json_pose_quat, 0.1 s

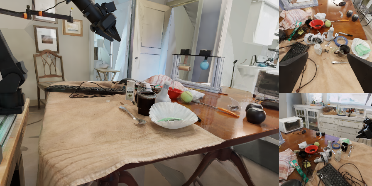R 352 -1 290, 74 1 -68, -1 -100 -3, 86. Camera 124 -673 241, 46 86 -23, 89 -46 8
{"arm": {"position": [0.352, -0.001, 0.290], "rotation": [0.012, -0.915, 0.010, -0.402], "gripper": 0.086}}

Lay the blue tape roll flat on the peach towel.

{"arm": {"position": [0.361, -0.005, 0.286], "rotation": [0.008, -0.919, 0.005, -0.393]}}
